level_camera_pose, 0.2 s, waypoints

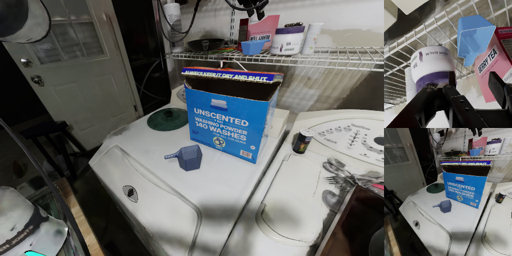R 217 -9 642, 52 76 40, -39 -21 90, 48. Camera 436, -4 57 82, 100 7 0
R554498410552576540461479590048

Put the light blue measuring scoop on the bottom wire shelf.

R551499408550577539462480590088
